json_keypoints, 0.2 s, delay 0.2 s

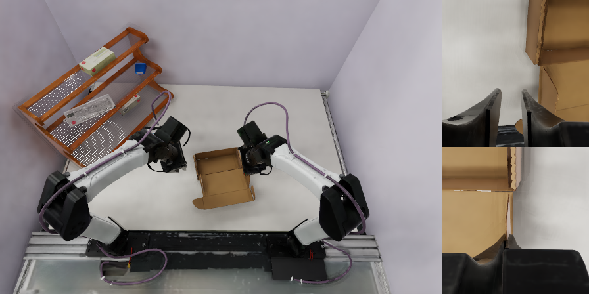R 245 -133 95, 32 15 -93, 20 -98 -9, 1. L 242 104 123, 36 -18 -92, 22 -94 27, 23. Camera -184 1 969, 52 -4 -85, 0 -100 5
{"right": {"points": [206.4, -151.4, 206.7, 242.9, -122.6, 95.6, 247.1, -143.5, 93.6]}, "left": {"points": [198.7, 125.6, 233.1, 246.8, 84.1, 129.1, 237.4, 124.3, 117.6]}}

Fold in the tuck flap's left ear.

{"right": {"points": [206.4, -151.4, 206.7, 243.2, -123.2, 95.6, 247.1, -142.7, 93.7]}, "left": {"points": [139.9, 130.7, 233.0, 198.4, 64.4, 147.3, 186.8, 111.8, 120.7]}}
